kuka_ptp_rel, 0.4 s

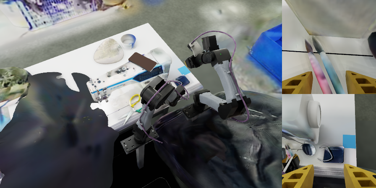R joints -13 43 62 -70 -11 -14, 188 -220 263, 64 5 -77, 8 -100 0, 36. L joints -73 104 40 -15 -46 -72, 198 -26 12, 73 8 -68, 9 -100 -1, 40. Camera -317 379 1100, 46 -25 -85, -48 -88 0

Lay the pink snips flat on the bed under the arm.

R: GRIP(36.2)
L: PTP_REL {A1 -1.16, A2 -0.74, A3 -1.67, A4 0.03, A5 -1.23, A6 -1.63}
L: GRIP(29.8)
